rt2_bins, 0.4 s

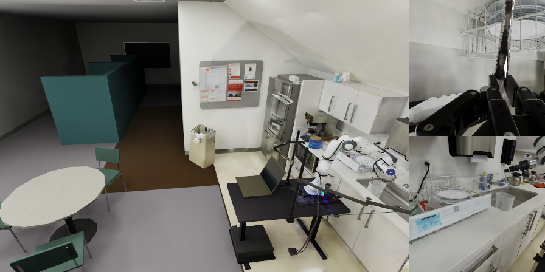R 639 -99 403, 65 67 -35, -72 69 0, 17. Camera -1537 -1760 1689, 11 90 -43, 99 -13 0

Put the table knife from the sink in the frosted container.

0 129 133 128 134 125 125 255
